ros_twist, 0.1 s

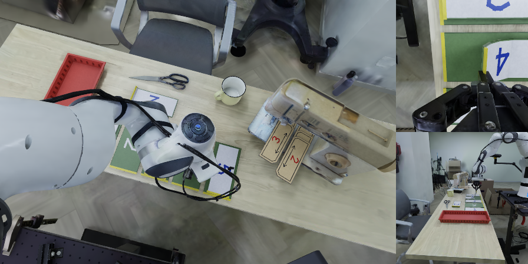R 474 -241 102, -1 0 -100, 100 -6 -1, 4. Camera 302 -248 910, 34 1 -94, 21 -98 6

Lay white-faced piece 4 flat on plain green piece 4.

twist: {linear: {x: -0.076, y: 0.004, z: -0.101}, angular: {x: 0.00, y: 0.00, z: 0.00}}
gripper: {position: 0.000}
